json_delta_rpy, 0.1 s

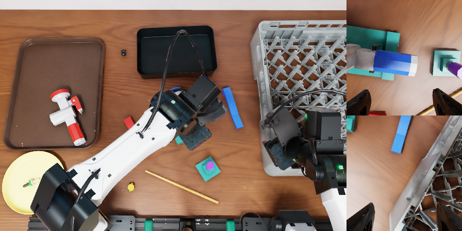R 224 -220 171, 47 17 -87, 53 -84 12, 56. L 253 -11 154, 14 -23 -96, -83 -56 2, 55. Camera 29 38 898, 34 1 -94, 1 -100 0

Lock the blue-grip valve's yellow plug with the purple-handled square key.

{"right": {"rotation": {"roll": -0.1, "pitch": -0.1, "yaw": 0.0}, "grip": 0.62}, "left": {"position": {"x": -13.1, "y": -5.4, "z": -4.3}, "rotation": {"roll": 0.0, "pitch": 0.1, "yaw": -0.4}, "grip": 0.62}}
